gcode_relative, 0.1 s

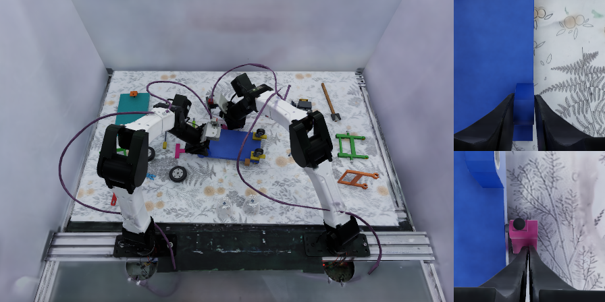R 444 34 30, 8 60 -79, 99 -14 0, 0. L 321 115 54, -9 -70 -70, -99 14 -1, 15. Camera -194 36 937, 50 1 -86, 0 -100 -1

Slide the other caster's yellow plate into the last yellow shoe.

T1 G91 G1 X2.2 Y-0.7 Z13.0 A0.6 B-0.8 C-0.1 S0.0
T2 G91 G1 X0.0 Y0.0 Z0.0 A0.0 B0.0 C0.0 S0.0
